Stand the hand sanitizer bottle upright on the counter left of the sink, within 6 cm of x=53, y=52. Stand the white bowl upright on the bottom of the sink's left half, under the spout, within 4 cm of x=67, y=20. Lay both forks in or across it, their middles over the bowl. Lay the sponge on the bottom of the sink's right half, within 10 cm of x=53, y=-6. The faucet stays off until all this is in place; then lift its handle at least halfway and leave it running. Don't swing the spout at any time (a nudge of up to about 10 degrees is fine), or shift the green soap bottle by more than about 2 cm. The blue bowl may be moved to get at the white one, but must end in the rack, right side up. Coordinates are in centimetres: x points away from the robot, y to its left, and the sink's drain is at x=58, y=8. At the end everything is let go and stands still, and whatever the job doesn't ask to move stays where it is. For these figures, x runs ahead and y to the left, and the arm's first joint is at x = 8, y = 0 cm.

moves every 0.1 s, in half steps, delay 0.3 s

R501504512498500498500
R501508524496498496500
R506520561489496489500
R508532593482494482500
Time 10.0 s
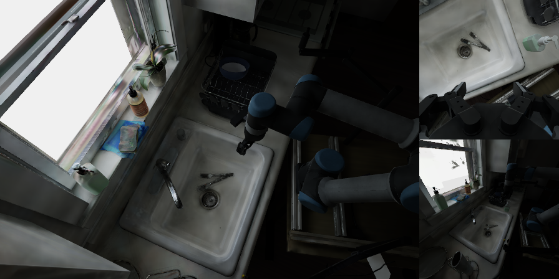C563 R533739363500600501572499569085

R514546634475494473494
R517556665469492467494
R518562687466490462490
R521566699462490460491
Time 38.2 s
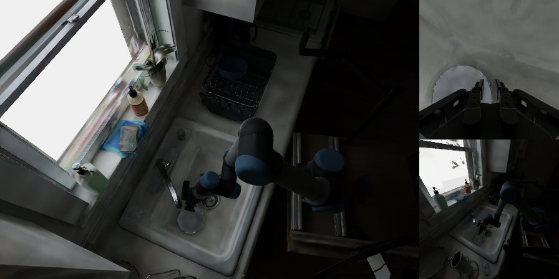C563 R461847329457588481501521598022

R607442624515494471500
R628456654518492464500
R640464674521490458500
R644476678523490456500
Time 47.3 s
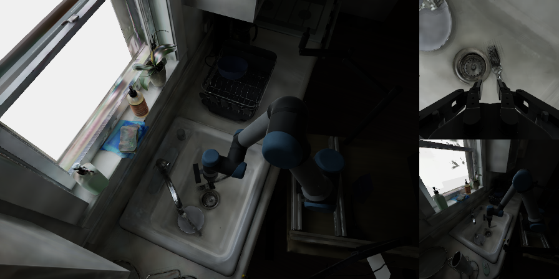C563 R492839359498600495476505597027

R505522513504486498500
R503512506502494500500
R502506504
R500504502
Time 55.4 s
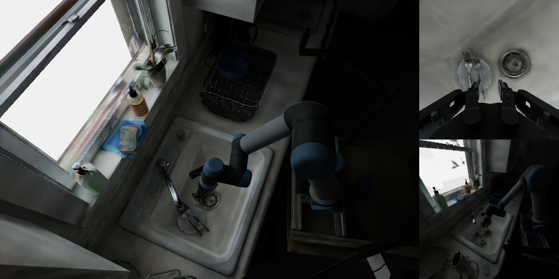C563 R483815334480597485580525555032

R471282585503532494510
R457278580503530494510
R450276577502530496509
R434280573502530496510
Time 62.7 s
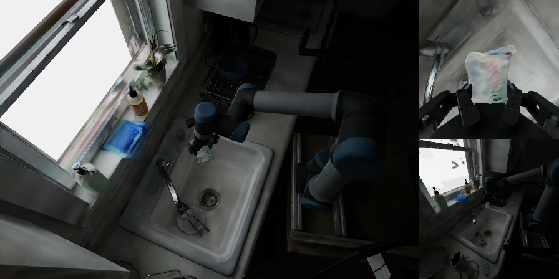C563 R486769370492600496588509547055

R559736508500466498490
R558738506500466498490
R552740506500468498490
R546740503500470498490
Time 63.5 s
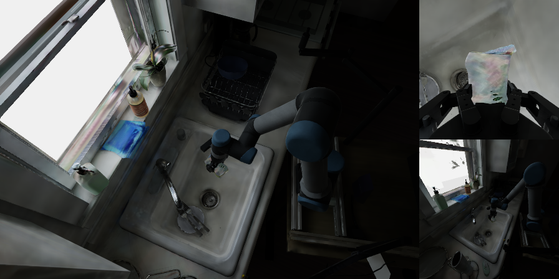C563 R501825373495600495571507570055

R510600499
R506570501
R502544500
R502524502
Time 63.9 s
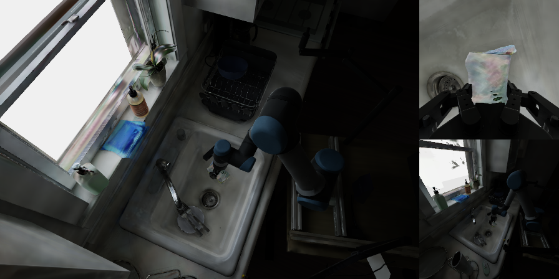C563 R503848373496600495568507573055

R500512502
R500504502
hold
hold
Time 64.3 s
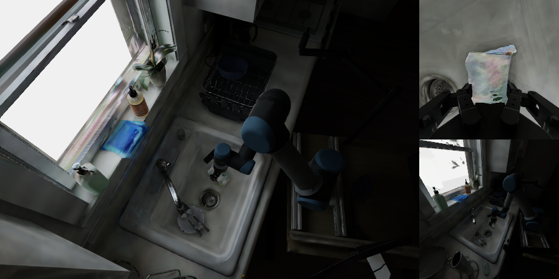C563 R504855373496600494568507573055

hold
R500498502500500502515
R500498500500500502515
R500498500500500500515
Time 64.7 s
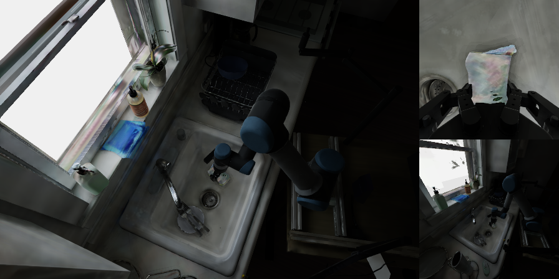C563 R503855373496600495568507573055

R502500498500500500515
R502486498500500500511
R504472500
R500432496
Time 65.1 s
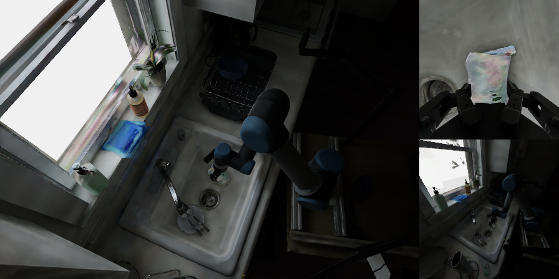C563 R503855373495600495568507573064

R499398494502500502500
R482360476509500509489
R468330458517498514489
R456310441522496520478
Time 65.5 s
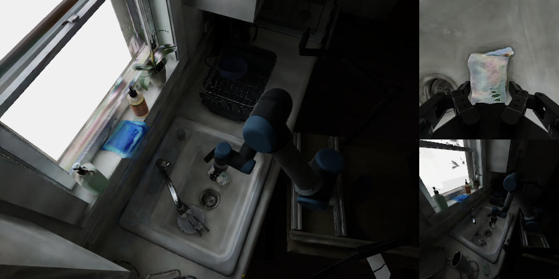C563 R504852373495600495568507573070

R447298428528496523478
R444292420529496525478
R440290417529496527479
R427292414529496527479
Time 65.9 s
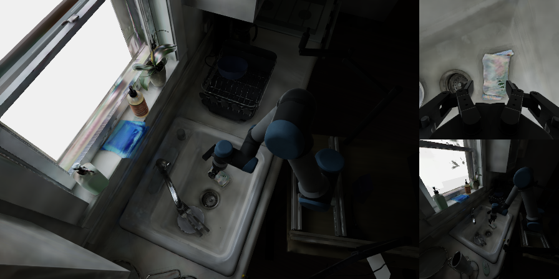C563 R500833370490600500567506574059

R413296412531496529480
R389312412531494529478
R367326411531494529479
R350346418531494529479
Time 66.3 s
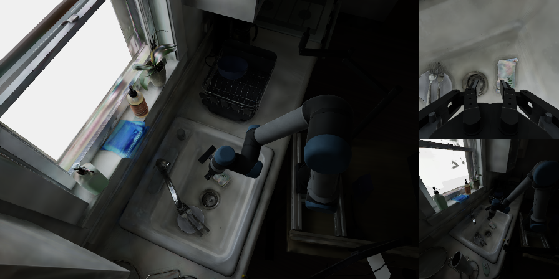C563 R493809360480597512565504576037

R339360423529496527480
R348380454522496522490
R361396481516498516490
R391420504509498509500
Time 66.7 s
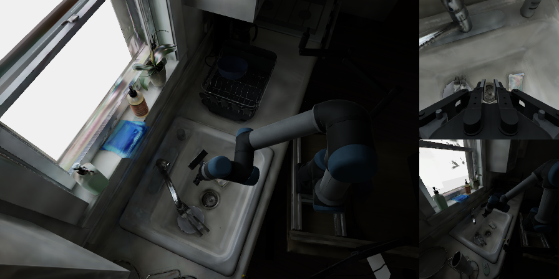C563 R478788350468592524563501578016

R415438519506500505500
R446460518
R466476515
R481488508
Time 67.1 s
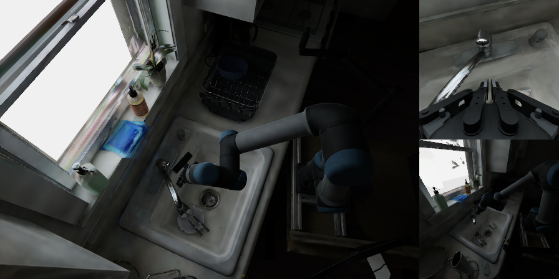C563 R461776347461587530562500579006

R489494505
R494498501
R496498502
hold
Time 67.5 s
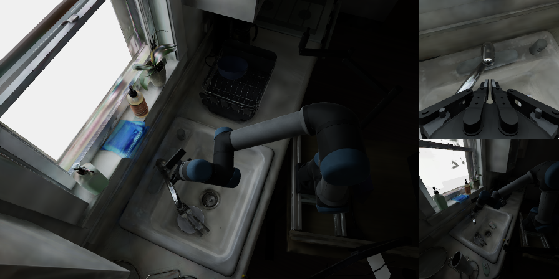C563 R456772349461587531562500579006

hold
hold
hold
hold
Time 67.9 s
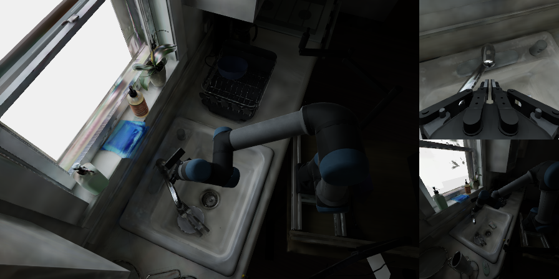C563 R456772349461587531562500579006

hold
R493496505
R485490512
R474482521
R465476526
R463474528
R463474528
R463476528
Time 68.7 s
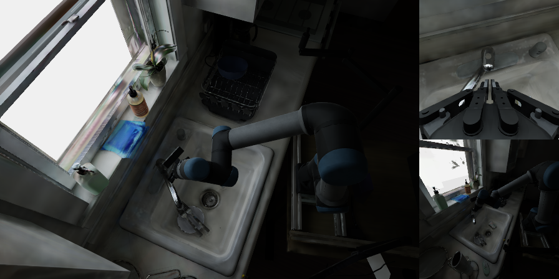C563 R454771350461586531562500579006

R465478526
R465480526
R465482526
R467484525
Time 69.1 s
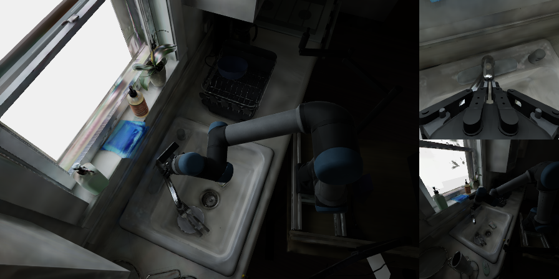C563 R450767354461586531562500579006

R469486523
R478490518
R485494510
R491496505
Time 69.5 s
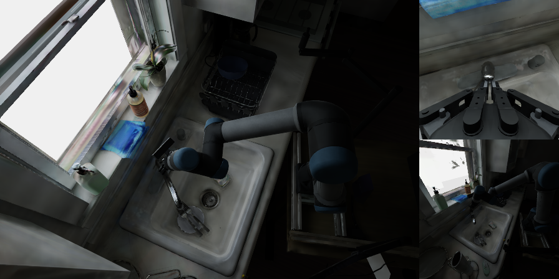C563 R446765357461586531562500579006

R496498504
hold
R513500489
R527500477
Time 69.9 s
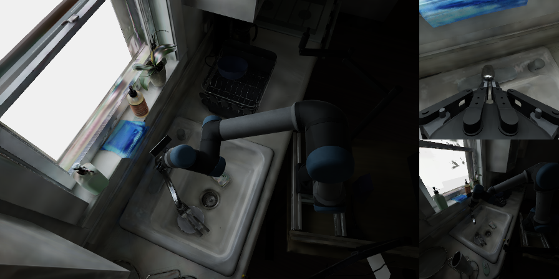C563 R444764359461587531562500579006

R561486452500498500540
R590472427500498500540
R594466426500498500540
R590464431500500500540
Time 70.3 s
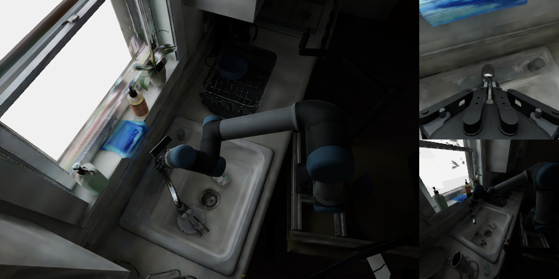C563 R445764358461587531562500579006

R566474451500500500540
R544482468500500500535
R526490481500500500524
R515494490500500500523
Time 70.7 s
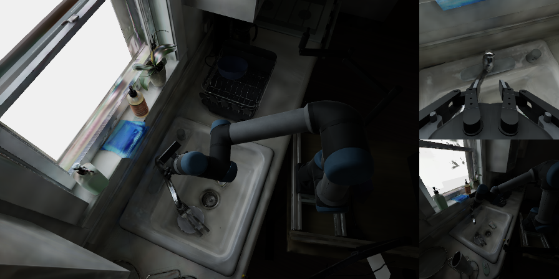C563 R454761350461587531561500579040

R511496493500500500510
R509498495
R506500497
R504500498
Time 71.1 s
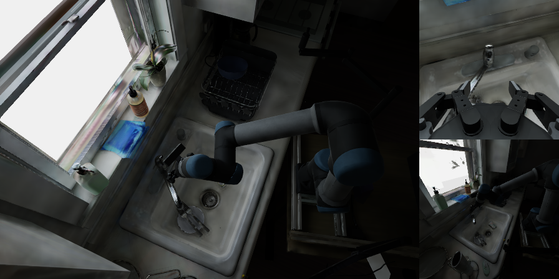C563 R458759347461587531561500579070

hold
hold
hold
hold
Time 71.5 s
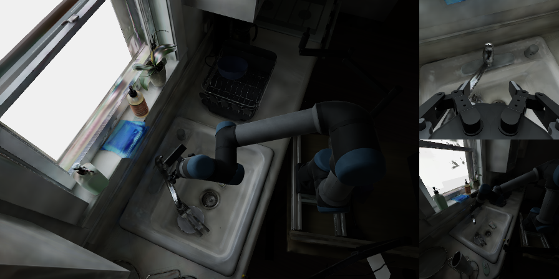C563 R459759347461587531561500579070

hold
hold
hold
hold
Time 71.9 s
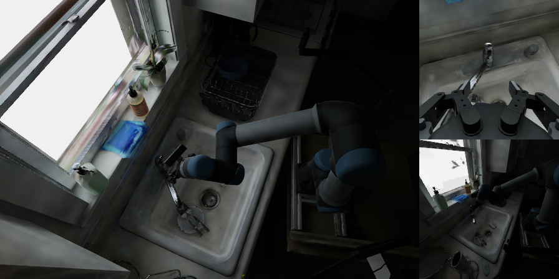C563 R459759347461587531561500579070

hold
hold
hold
hold
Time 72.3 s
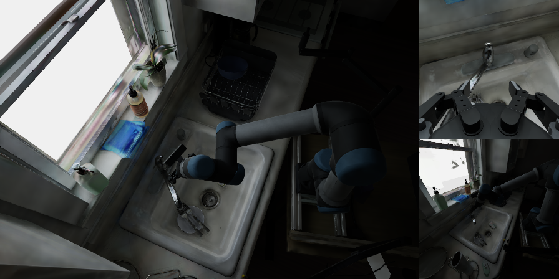C563 R459759347461587531561500579070

hold
hold
hold
hold
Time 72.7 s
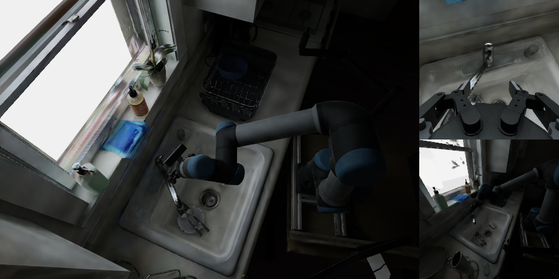C563 R459759347461587531561500579070

done
